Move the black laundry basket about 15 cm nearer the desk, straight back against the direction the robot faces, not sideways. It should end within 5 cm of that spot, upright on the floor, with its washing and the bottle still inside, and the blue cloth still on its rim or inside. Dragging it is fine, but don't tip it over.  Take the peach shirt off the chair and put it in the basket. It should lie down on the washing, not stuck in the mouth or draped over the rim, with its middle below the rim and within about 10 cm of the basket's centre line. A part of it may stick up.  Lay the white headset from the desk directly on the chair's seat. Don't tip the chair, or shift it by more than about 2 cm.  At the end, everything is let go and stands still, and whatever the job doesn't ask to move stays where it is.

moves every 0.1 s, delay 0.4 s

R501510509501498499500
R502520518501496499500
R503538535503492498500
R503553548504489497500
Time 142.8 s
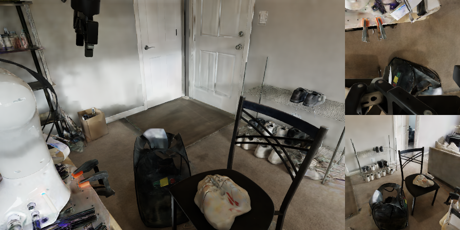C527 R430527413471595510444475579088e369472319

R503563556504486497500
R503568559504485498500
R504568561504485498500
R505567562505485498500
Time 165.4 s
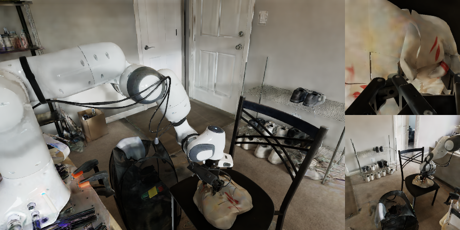C527 R539698433498600500435498576055e470546399

R501512498
R501512498
R501512498
R501504498
R501496498
R501488498
R500480497
R500468496
R499458494
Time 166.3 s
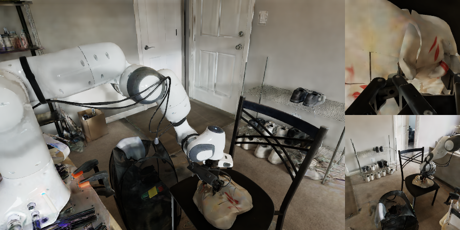C527 R539698433498600500435498576054e470546399

R494445492499499498460
R490435492499499498460
R481425492499499499460
R474419492
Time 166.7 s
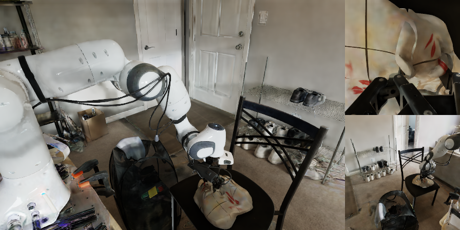C527 R540694435498600501435498576052e470542400

R467417492
R464417491
R466429489
R469441487
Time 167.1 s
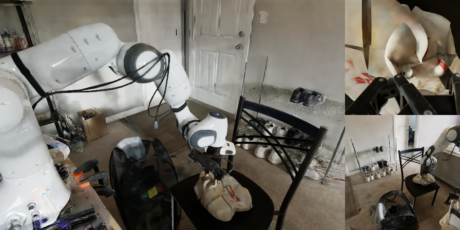C527 R541679435499600502436498577052e470529400

R477460487
R483476487
R488487489
R491492490
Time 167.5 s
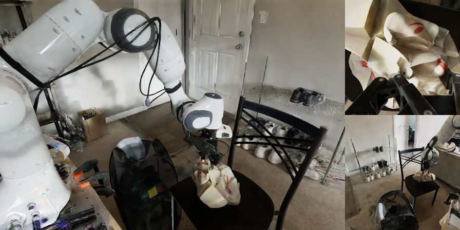C527 R535659436499600502435497576052e465510399

R494493493
R496492494
R497491496
R498492498
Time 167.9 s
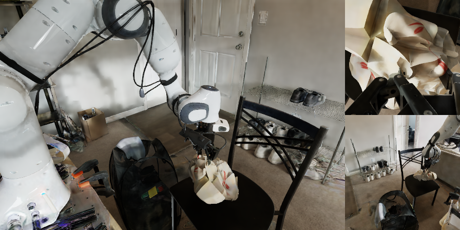C527 R531653434498600502435497576052e462502398

R499495500
hold
hold
R502502500
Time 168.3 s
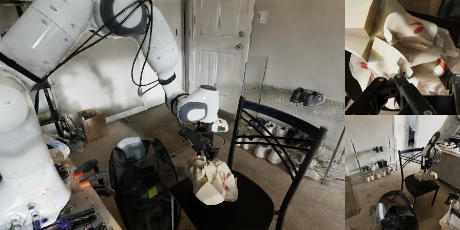C527 R530652433498600500435499576051e461501398

R502502501
R502502501
R502502501
R502502501
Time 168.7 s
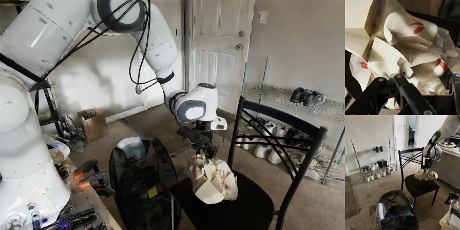C527 R529651433499600500435499576051e460499398

R502502501
R502502501
R502502501
R492493510500494500490
R483484518500488500490
R468469530500479500490
R456456537500472500490
R445448540500468500490
R439445538499466501490
R436449536499465502490
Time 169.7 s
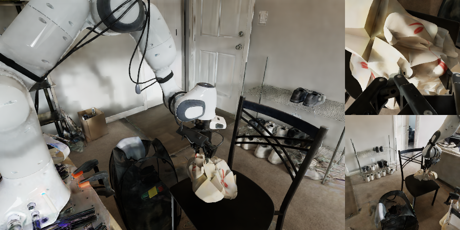C527 R528650435500600500432500573051e458498399

R434454534498464502490
R434462534498466502490
R434469535497468502490
R434477536497469501490
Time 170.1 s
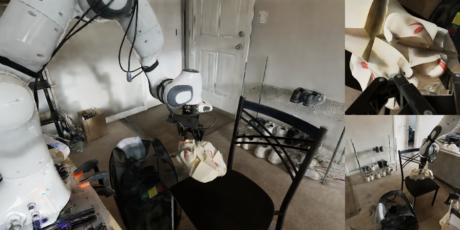C527 R515638451502600502414501551051e450490400

R435483538497470501490
R436489539497470501490
R438492540497471501490
R440494541497471501490
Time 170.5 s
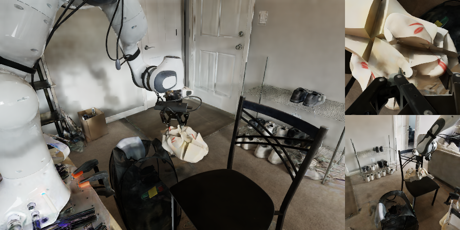C527 R497628465501600502402500521051e441482401

R443494544497471500490
R444495546498471500490
R445498548498472500490
R446502549497471500490
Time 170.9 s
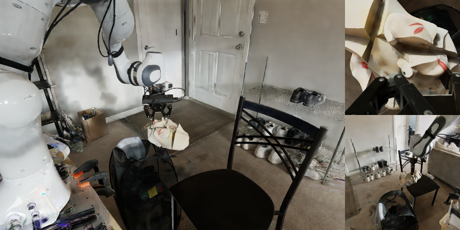C527 R476626480500600502400500494051e434481404

R447505551497471500490
R454518546497473500490
R461529541497476499490
R476543529497483499490
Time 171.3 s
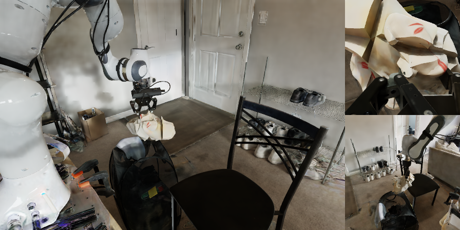C527 R457624494500600502405500468051e429482408

R487553520497489500490
R498558513498493500490
R504560510499495499490
R507560509500496499490
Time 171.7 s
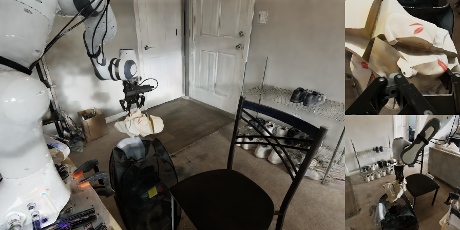C527 R441628507499600502415500447051e426488415

R506560509500496499490
R505559509501496498490
R504559510501496498490
R503559509501496498490
